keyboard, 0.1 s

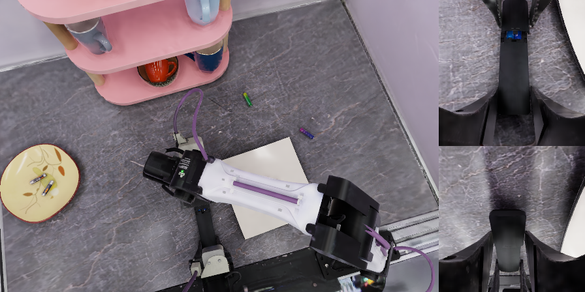R -43 716 68, -2 99 10, 98 0 22, 37. L -21 727 -38, -20 37 91, 98 -1 22, 38. Camera 746, 1 96 28, 100 -1 0

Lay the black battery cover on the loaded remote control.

R> f1 x37 L> x38
